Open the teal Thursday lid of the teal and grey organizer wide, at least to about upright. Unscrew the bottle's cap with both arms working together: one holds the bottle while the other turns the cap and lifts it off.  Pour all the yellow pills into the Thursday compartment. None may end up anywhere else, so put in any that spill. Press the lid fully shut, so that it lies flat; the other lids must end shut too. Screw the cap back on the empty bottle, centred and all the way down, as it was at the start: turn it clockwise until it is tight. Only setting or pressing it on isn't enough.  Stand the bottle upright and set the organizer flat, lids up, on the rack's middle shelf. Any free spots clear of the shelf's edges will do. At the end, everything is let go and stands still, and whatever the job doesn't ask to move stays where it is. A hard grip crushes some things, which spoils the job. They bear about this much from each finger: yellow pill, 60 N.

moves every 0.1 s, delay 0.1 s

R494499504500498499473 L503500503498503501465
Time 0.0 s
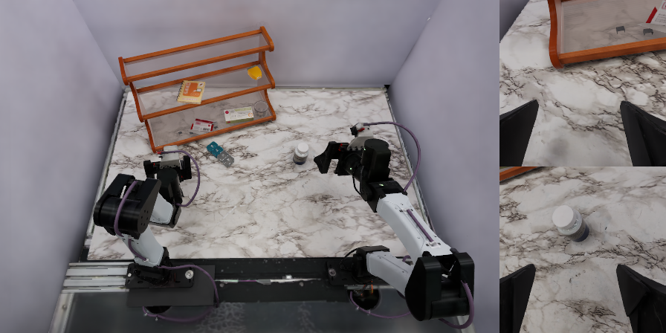C561 R568704374470546584594531517091 L434729382470517594595512528091

R489499508500497498473 L505501506497506502465
R476497518501493497480 L514500512493513504475
R462491528504489495500 L521496519491520506500
R445484540508486494500 L530492525488529507500
R434481548512484493500 L536493525486536508500
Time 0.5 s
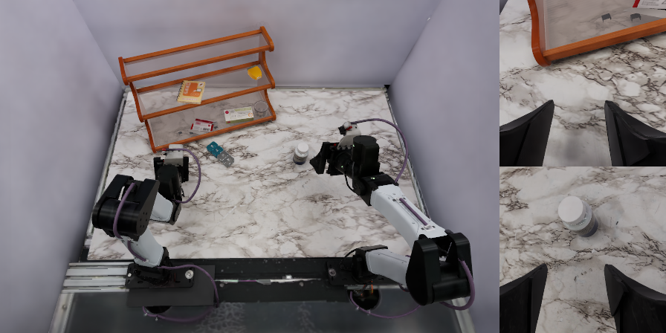C561 R560710376465553577593529522065 L438731384480524595597518516056

R425484547513483493500 L541499518483542507500
R422489545514484493500 L545506511482546506500
R421493537515485494500 L547509502483549503500
R420496532515485495500 L549507497485551500500
R419501525515486496500 L549504490488552495500
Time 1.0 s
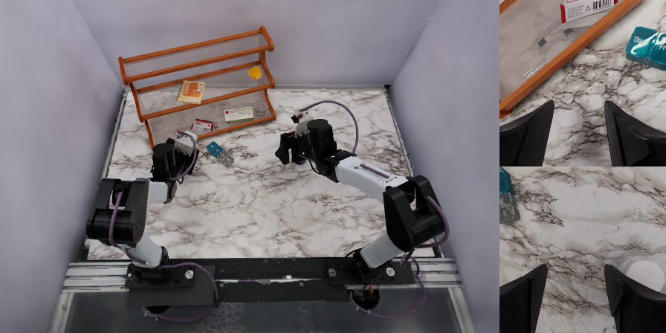C561 R531715388452554569587519545065 L451730391522541589592522467056

R418503521514487497500 L549505485489553491500
R418506514514487497500 L546502478492552486500
R418508508514487498500 L543497474495551481500
R427506504514489499500 L537490473499545478500
R435505502513491500500 L531484474501540476500
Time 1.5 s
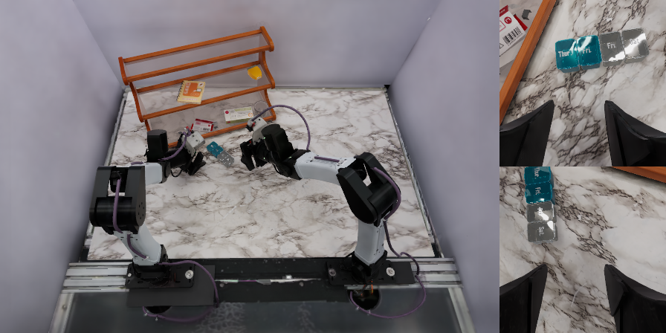C561 R501727388443554562577510563065 L465732389569544558562507422056

R451498504512494501500 L524482478502531478500
R463491507511496502500 L517482482503524481500
R476485510510498503500 L511484487503516486500
R484481512508500504500 L507487491502510490500
R487480512507500504500 L505489495501506493500
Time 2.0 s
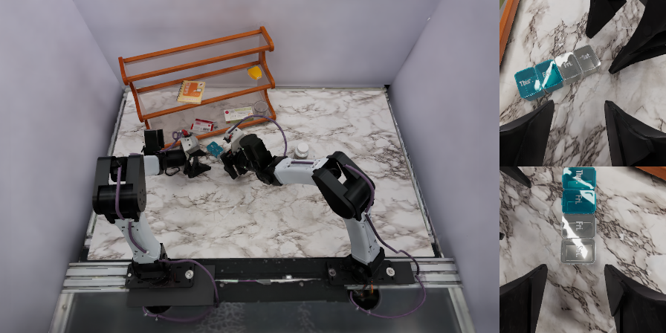C561 R487733385440554559572504570065 L471730383589528535537499407056

R488481511507500504500 L503490497501504495500
R488482510507500504500 L502492498500504496500
R489484509506500504500 L501492498500503496500
R490485508505500503500 L501493499500503497500
R493490505504500502500 L500496499
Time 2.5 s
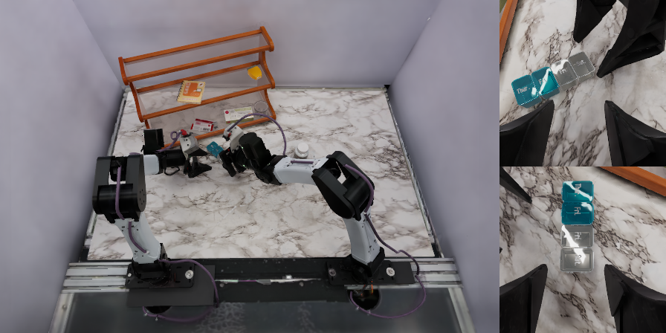C561 R486731387439550561572503569065 L472728382591525532534499406056

R496495502 L501498499
hold
R501503499
R501503499
R501502499
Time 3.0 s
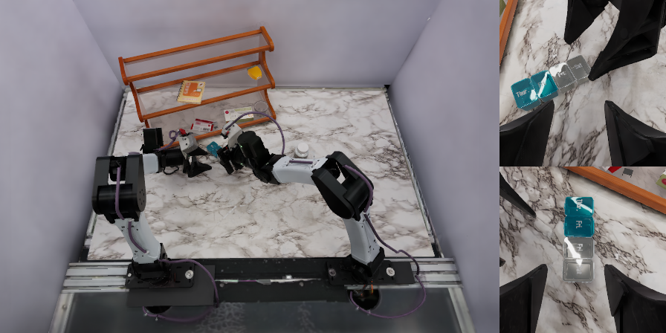C561 R484728388438547563572502570065 L472727382592523531532498405056

R501502499
R501502499
R501502499
R501502499
R501502499
R501502499
R500503499
R499504500
R498507501499501500500
R496509503
R494510505500502501500
R492507506
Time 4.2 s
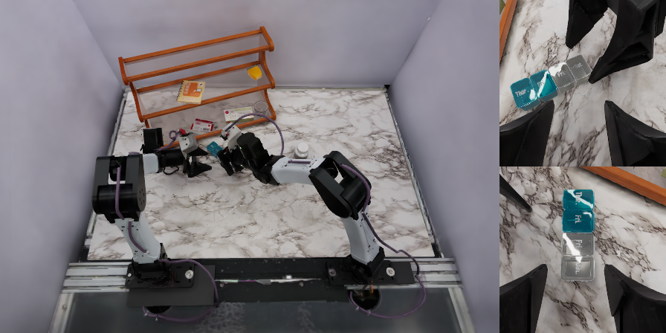C561 R484732388439549562572501569065 L472727382592524531532497405056

R491503507501502503500
R492497506502502504500
R492495507502502504500
R492496506502502504500
R492499506501501503500
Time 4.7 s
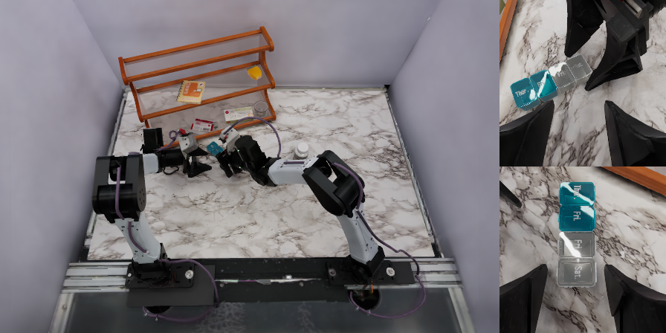C561 R483736389440549563573500569065 L472727382592524531532497405056

R493500505500501503500
R494499505500501503500
R494495504501501504500
R495493504501501504500
R496494503500501503500
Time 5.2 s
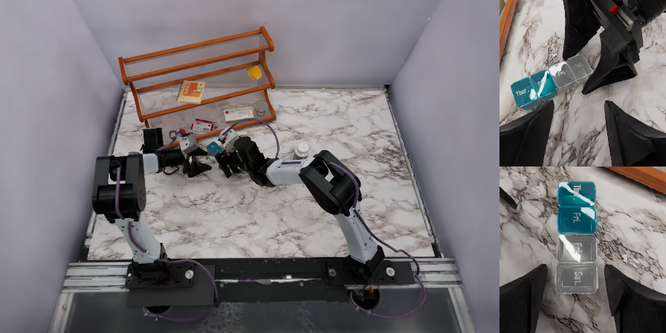C561 R482738390440549563573500569065 L472727382592524531532497405056

R496494503500501503500
R496494503
R497495502
R497496502
R499498501
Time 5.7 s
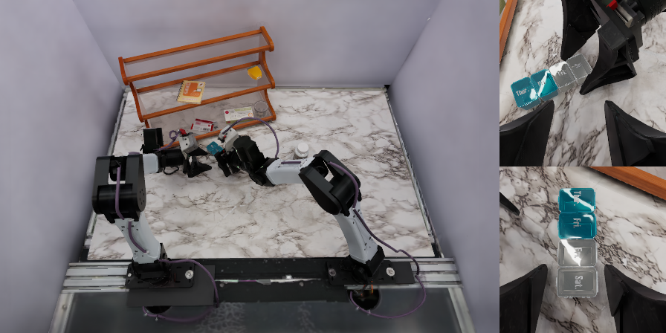C561 R482737390440548564573501568065 L472727382592524531533497405056

hold
hold
hold
hold
R500500500500500500461
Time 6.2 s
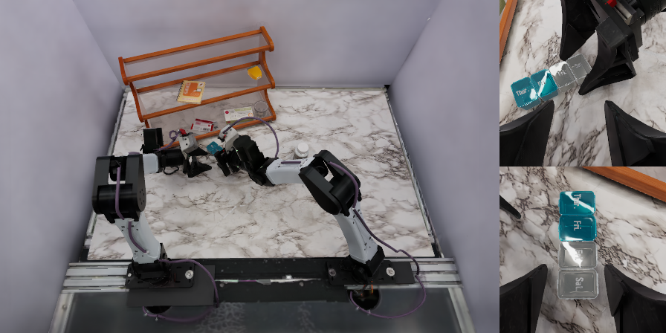C561 R481737391439547564573502568065 L472727382592524531533497405056

R500500500500500500461
R500500500500500500472
R500501499500500500488
R501501499500499499488
R501501500500499499488
R502501500500498499490
R503501501500496499490
R505501501500492499490
R506501501500489499490
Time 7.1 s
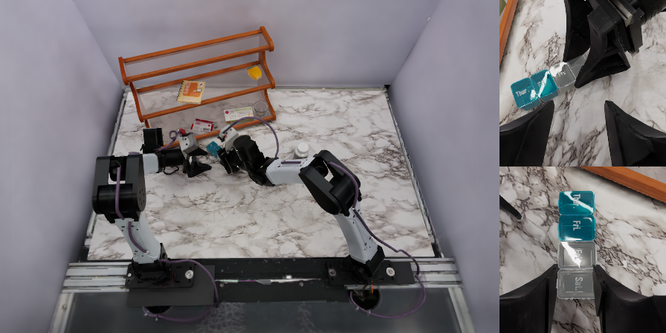C561 R481736390439547564573502568038 L472727382592524531533498405056

R507501500501485499490
R510501501501483498490
R510501498501480498490
R509501496501479498490
R508502493500478498490
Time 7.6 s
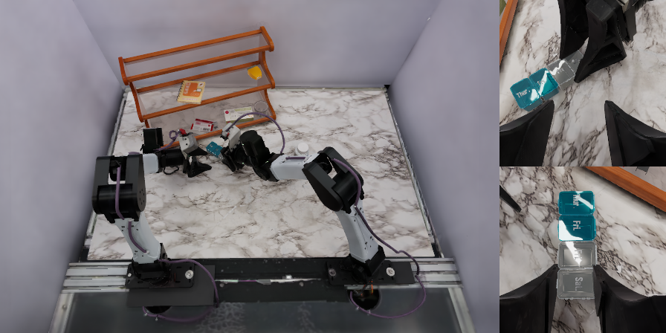C561 R483736392430546555563503578038 L472727382592524531533498405056

R508502492500477498490
R508501492500477498490
R508500493500477498490
R508501493500477498490
R508503492500477498490
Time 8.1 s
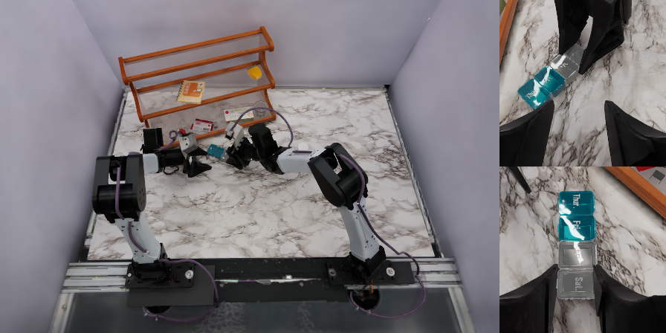C561 R485736391420546539544502590038 L472727382592524531533498405056

R508505491499477498490
R509507489499476498490
R510506489498476498490
R511505488498477498490
R511505488498477498490
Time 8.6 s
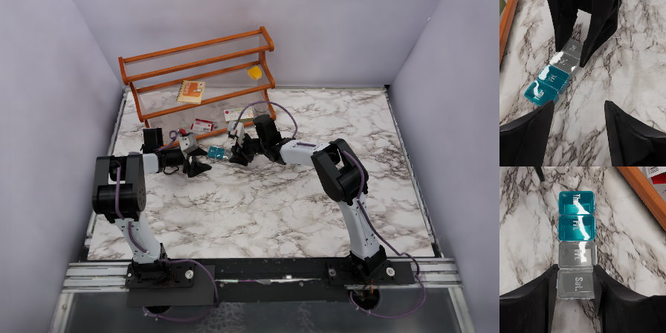C561 R487735392414546521524499597038 L472727382592524531533498405056

R511505487497478498490
R511506486497479499490
R512507485496479499490
R513507484495481499490
R512505485495481499490
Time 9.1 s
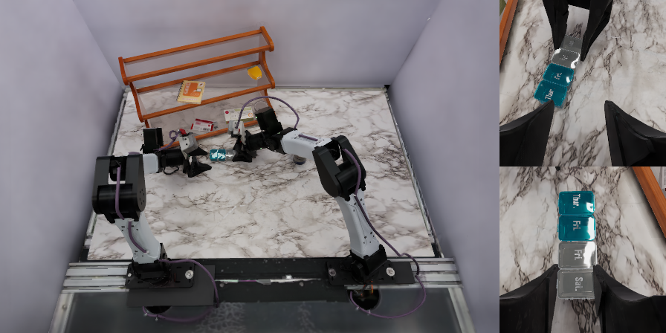C561 R489736392412547504503497600038 L472727382592524531533498405056

R512504484495483500490
R512503483494483500490
R512504482494484500490
R512504483494485500490
R512503483493487500490
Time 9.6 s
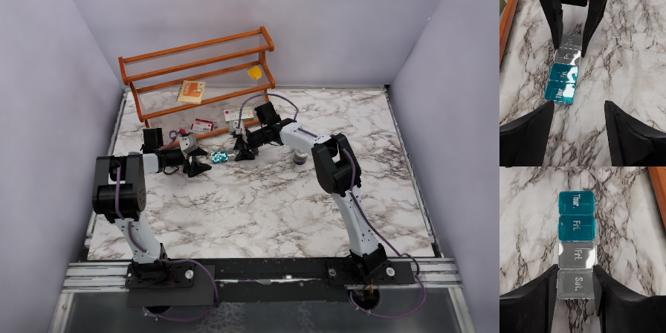C561 R491736392413549491488495599038 L472727382592524531533498405056

R512503483493488500490
R512503483492490501490
R511503483492492501490
R511503483492494501490
R509503485492496500490
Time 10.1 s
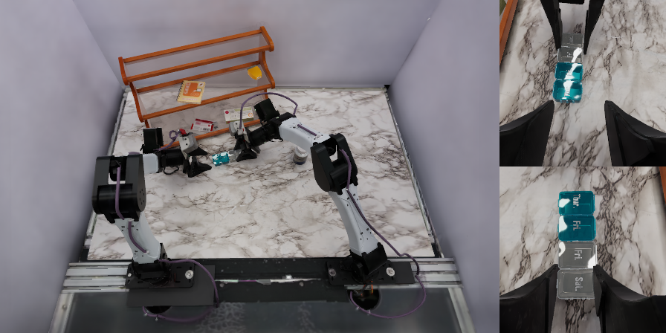C561 R492736391414549483478495597038 L472727382592524531533498405056

R508503486492497500490
R508503488492497500490
R507502489493498500490
R506502492495498500490
R504501494496499500490
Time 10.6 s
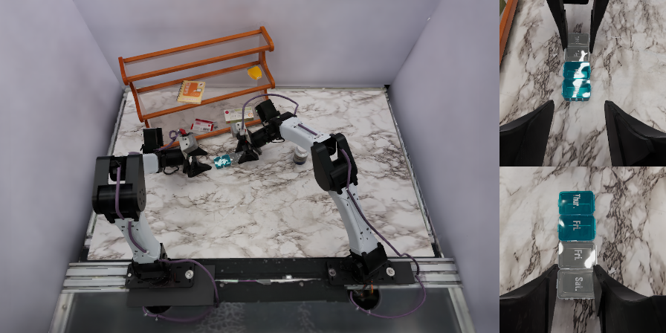C561 R494736389415548479476499597038 L472727382592524531533498405056

R501500495
R500500498
hold
hold
hold
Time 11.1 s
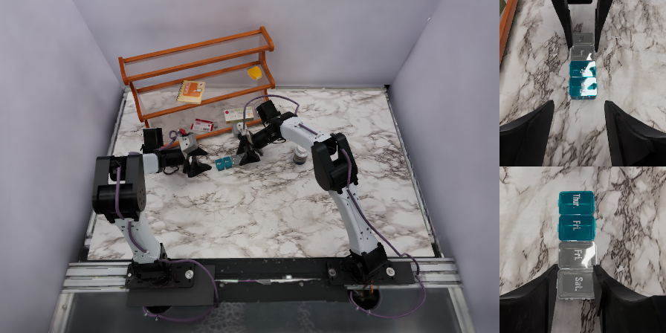C561 R495737388415547477475502597038 L472727382592524531533498405056

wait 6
L501501500
L503502500
L505505500
L506508501
L509513501
L511517500497498500500
L513519500497497500500
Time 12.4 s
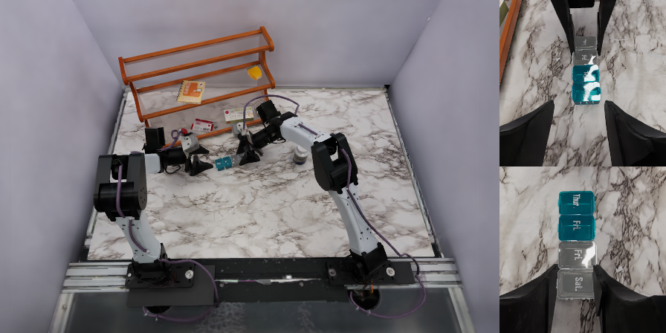C561 R494737388415547477475502597038 L474728384592523531532501405056

L513521499497496500500
L512519501498496500500
L510517502498496500500
L508513502499496500500
L505510501498497500500
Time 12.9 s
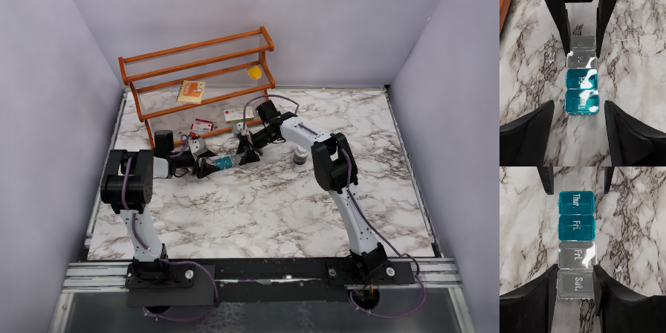C561 R494737388415547477475502597038 L479733385592523532533499406056

L504510499498497501500
L504511499498497501500
L505512498498497501500
L504512497497498500500
L503512496497498500500
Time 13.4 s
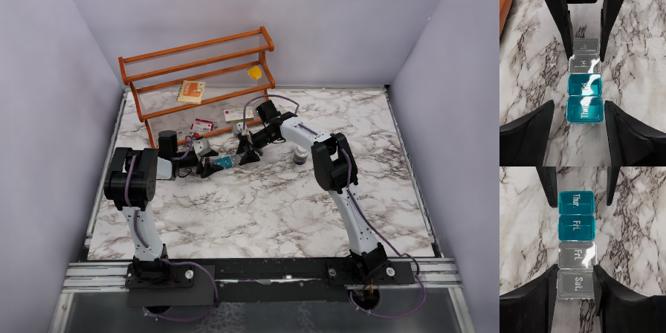C561 R494737388415547477475502597038 L481735386591523533534501406056

L502510497497498500500
L502509496497498500500
L501508495497498501500
L500507495497498501500
L499507495497498501500
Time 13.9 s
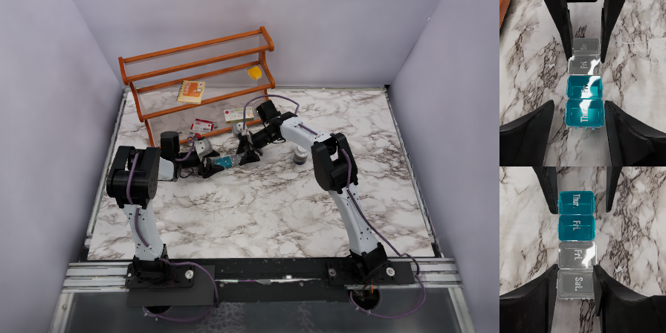C561 R494737388415547477475502597038 L482736386591522534535500406056

L500507494497498500500
L500506495
L500504497
hold
hold
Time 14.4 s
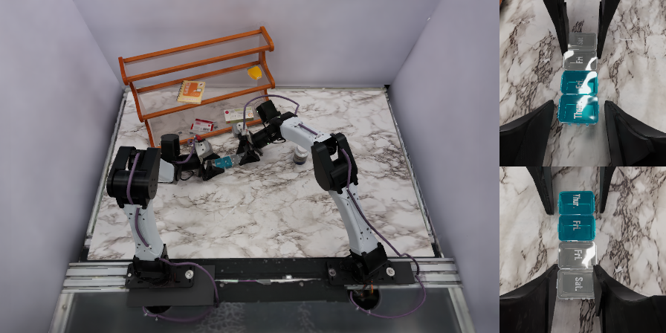C561 R494737388415547477475502597038 L482738385591523535536498407056

hold
hold
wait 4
L498500502
L497500504
L496500507
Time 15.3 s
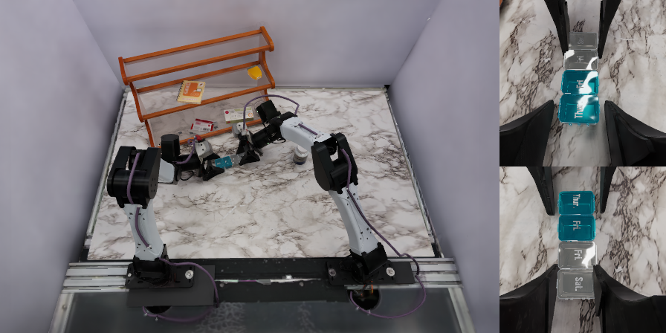C561 R494737388415547477475502597038 L482738385591524535536498407056

L496499511501502500500
L496497513
L495495513
L496494507
L497493504
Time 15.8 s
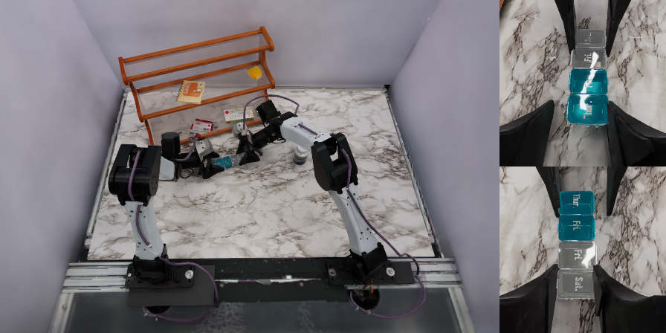C561 R494737388415547477475501597038 L482739387591524535536497407056

L497489505
L497485506
L497479507
L497474509503502499500
L495469512504502499500
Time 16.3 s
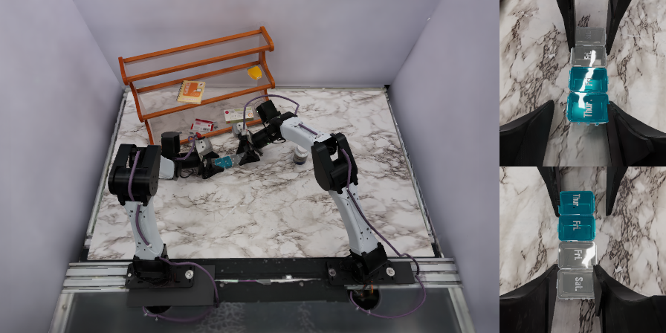C561 R494737388415547477475501597038 L481739387591525534536495407056

L494465516505502499500
L492465522506501499500
L490468525507501500500
R499501497 L490474523507500501500
R501502495 L489476524508500501500
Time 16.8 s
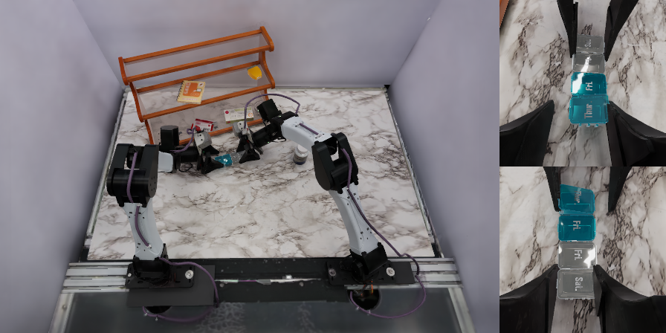C561 R494736390414546479475498597038 L481735390591526531534491407056

R501503493497500498490 L489479524509500500500
R502504493497500498490 L488480526510499500500
R502504492497500498490 L488480528511499500500
R502504492496500498490 L487481530511498501500
R502504492496500498490 L486481532512498502500
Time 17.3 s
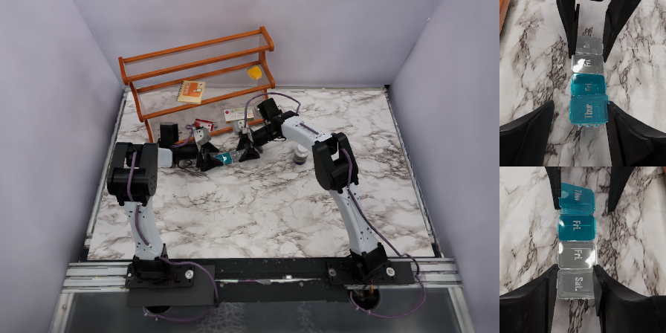C561 R494735391414546480476497597038 L481734391592525528532487406056

R502504491496499498490 L485481533513497502500
R501504491497499498490 L484481534514497503500
R501503491497499499490 L483480533515496503500
R500502491497499499490 L483480533516496504500
R499499493 L483481532516495504500
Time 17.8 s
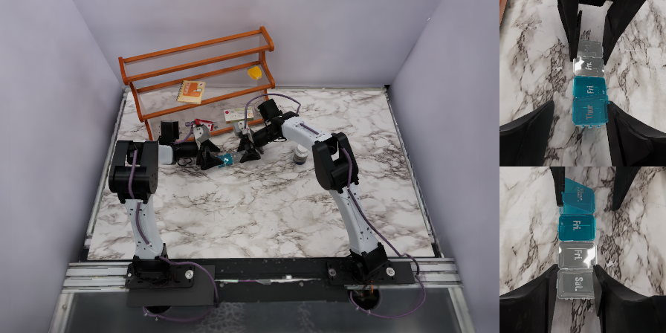C561 R495737390414547480476499597038 L481734392594524526530485406056

R498499496 L485487525513495504500
R498499503 L492490515508497502500
R498499507504501500490 L495490512507499502500
R498499507504501500490 L496490510506499501500
R499499507504501500490 L496491508504499501500
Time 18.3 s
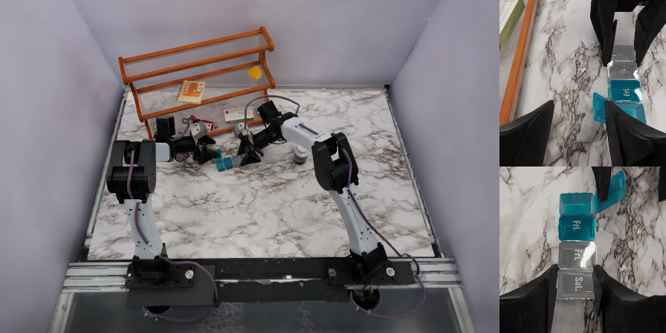C561 R495737387415546476475504597038 L478732398592524532534495406056

R499499507504501500490 L498494503
R499499507504501500490 L500496501
R499500507503501500490 L501497499
R499500506503501500490 L501497499
R499500506 L501497499
R499499506 L501497499
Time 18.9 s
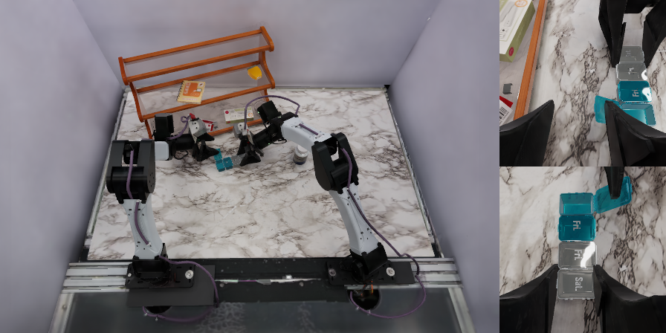C561 R495737387415546476475504597038 L477731400591524534535498406056

R500499506 L501497498
R501499505 L501498498
R501499505 L501498498
R501499504 L501499498
R501499504 L501500498
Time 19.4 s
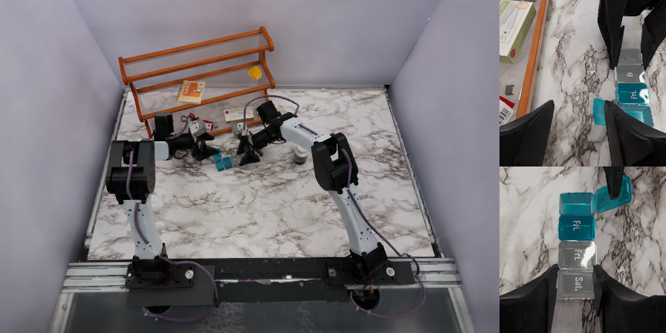C561 R494737388415547477475502597038 L477730400591524534535499406056

R501499503 L501501498
R501499503
R501499502
R501499502
R501499502
R501499502
hold
R500499501500500500531 L500500497500501500519
R500499500500500500531 L499499495500501500519
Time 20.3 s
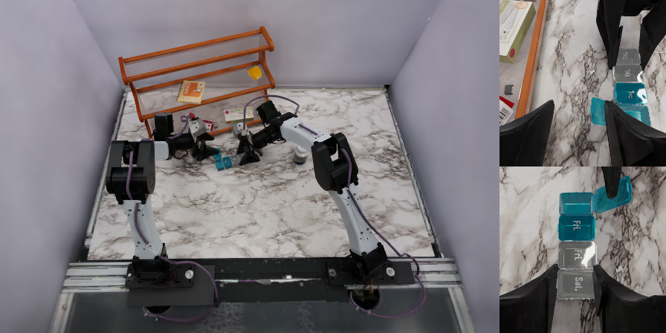C561 R494737388415547477475502597040 L477730400591524534535498406059

R500498500500499501526 L496495492500501500514
R499496498 L493492489
R500493498499498502500 L489488485
R502489499499498502500 L485488482499502499500
R505480500499499502500 L488485480501503499500
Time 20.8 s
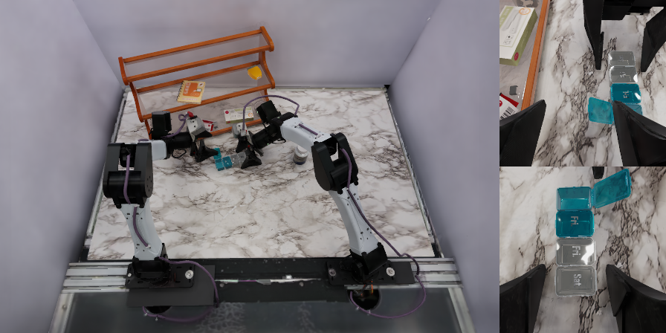C561 R495737388416549478476501597068 L475725399591524534536500407075

R507472501499500501500 L493483478503505499500
R513462502497504497500 L508479474510508498500
R517451505495507494500 L519476470515510498500
R527446507493515487500 L531472463523513497500
R535446507490521481500 L539466461531516497500
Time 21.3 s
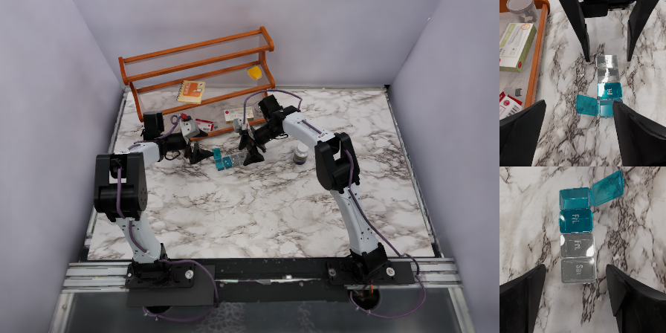C561 R498731390417552480480506598068 L474717391592522533532508406075

R546455504486528476500 L543460455537517496500
R551464503484532473500 L541457453541517495500
R555474500483536472500 L536457447542517493500
R557478500483538471500 L533458443542517492500
R558480498485540472500 L527461436540516492500
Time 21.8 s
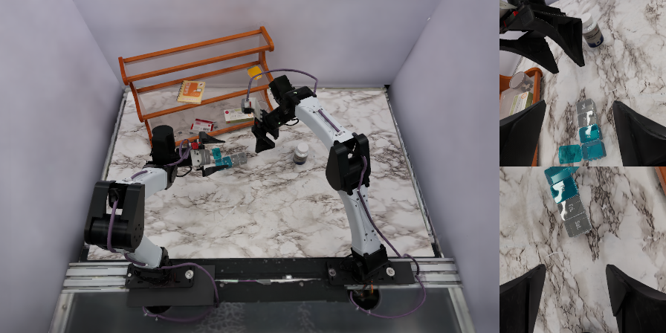C561 R511717394431572496515520597068 L490703372598506520515546412075

R559479499488541473500 L524462432539516491500
R560482497490542474500 L517467436535514491500
R561484497492543475500 L512474442531512492500
R561490495494544475500 L506484458522508494500
R561496493494545476500 L503490470516505495500
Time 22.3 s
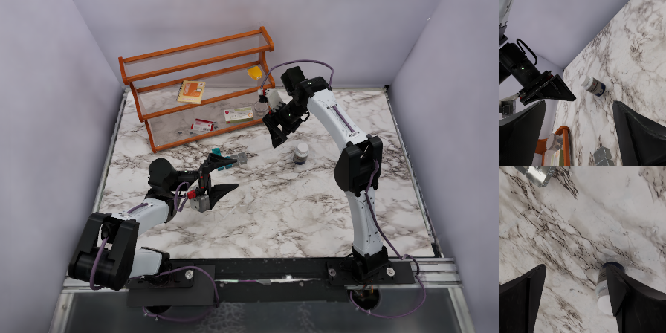C561 R530712396459590512563519575068 L498690346600492499505579438075

R557501492496542478500 L501496485509502497500
R551502493498538480500 L500502494503500498500
R540502495500530485500 L500505499
R531500497501523488500 L500506500
R520498498502515492500 L501508501496499500500
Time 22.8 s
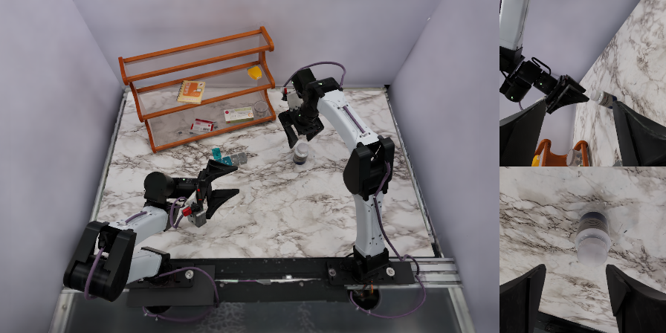C561 R546713394488597519591504541068 L498686340599489493506587450075

R513497500502509495500 L501509502495499500500
R509496499502505497500 L501509502495499500500
R507496499502503498500 L500507503496499500500
R507496499502503499500 L500503503
R506496499502502499500 L500499503
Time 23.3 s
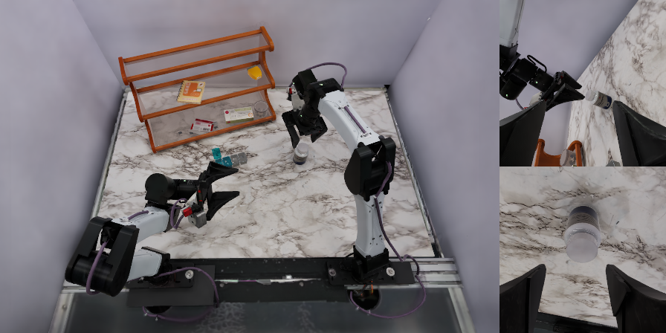C561 R549714394494598520595499533068 L498689340599489493505585447075

R505495500 L500499503
R503496503 L500499502
R501499502 L500499502
R500502502
R500503501
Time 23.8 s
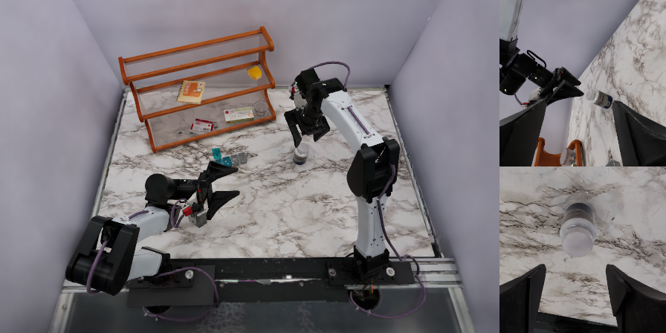C561 R551712394495597522595498531068 L498689340599489494506584447075

hold
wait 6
R500503499
R499505499
R499509500
R498512501
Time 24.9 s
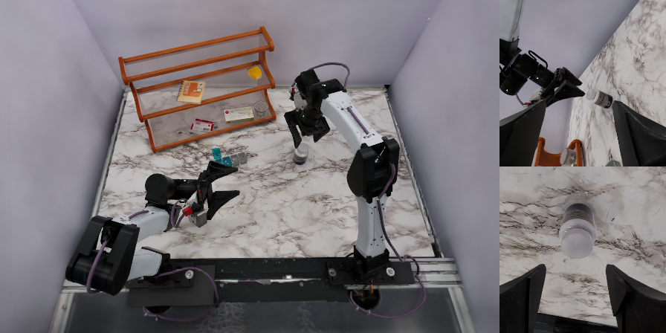C561 R551713394495597522595498531068 L498688340599489494507584447075

R498515502
R498515503
R497512504
R497507505
R497505505
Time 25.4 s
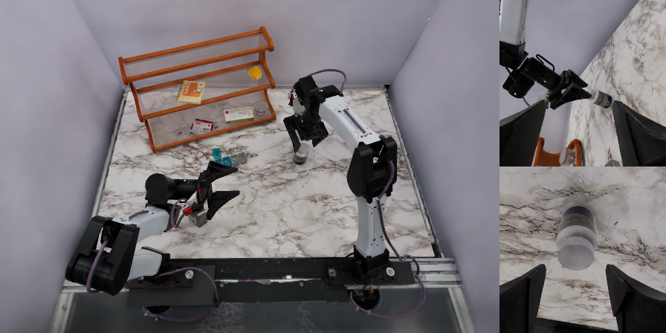C561 R551719393496598520595498531068 L498689340599489494506584446075

R497506504
R497508503
R498507502
R498506502
R498505502
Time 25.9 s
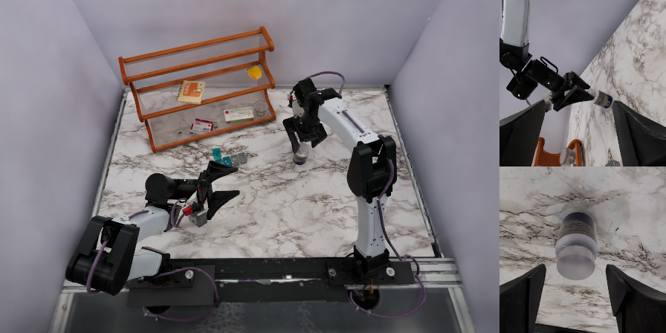C561 R551722394495598521595498531068 L498689340599489494506584447075

R498503502
R498502501
R498501501
R498501501
hold
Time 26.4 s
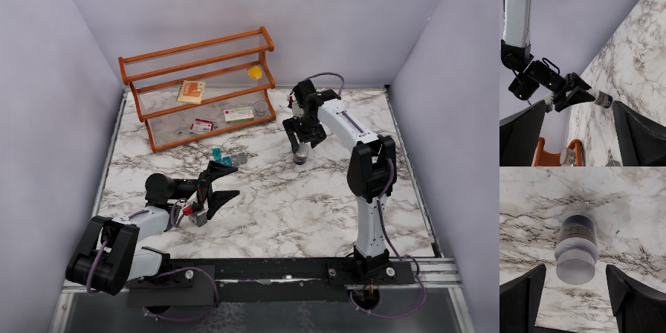C561 R550723394495597522595498531068 L498688340599489494506584447075

hold
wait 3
R499500500500499500460
R499500500500500500460
R499500500500500500468
R499500500500500500488
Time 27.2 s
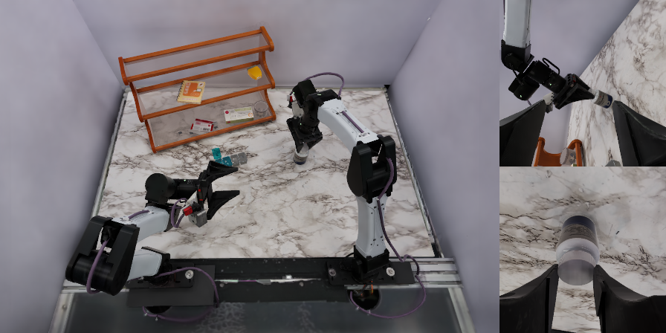C561 R550723394495597522595498531038 L498688340599489494506584447075

R500499500500500500488
R500499500500500500488
R500493500
R500488500
R498477499
R497467498500501502490
R491464495502505507490
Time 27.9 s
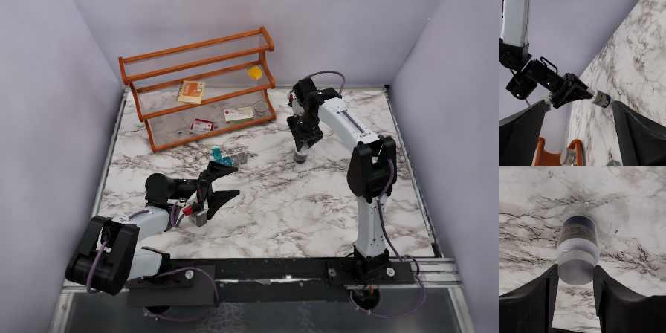C561 R550720395495597523595498531038 L498688340599489494506584447075

R485466491503508512490
R474468487505513521490
R464464486508516530490
R454461485510518538490
R447459488512518544490
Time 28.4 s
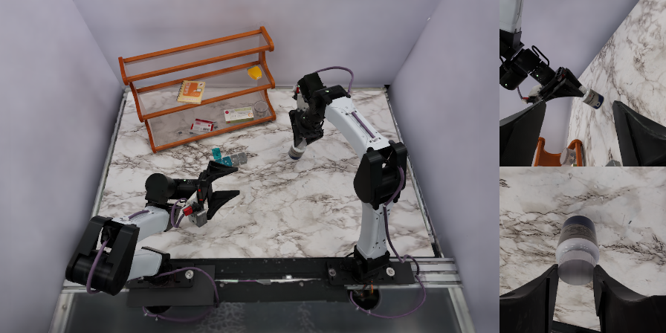C561 R546711392484594529598511518038 L498688340599489494506584447075

R444457485511516549490
R443453481510514552490
R447448473508509554490
R450442466508506555490
R457441455506500555490
